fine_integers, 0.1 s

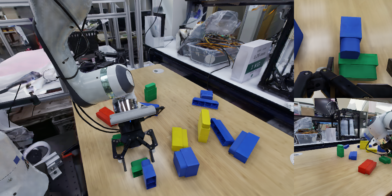R 328 -149 28, -20 -68 -70, -96 27 0, 87. Camera 214 -398 474, 44 71 -55, 83 -55 -4
32780,-14916,2846,14755,-19430,6099,8679

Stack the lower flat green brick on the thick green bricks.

33140,-15287,1964,14679,-19564,6022,8755
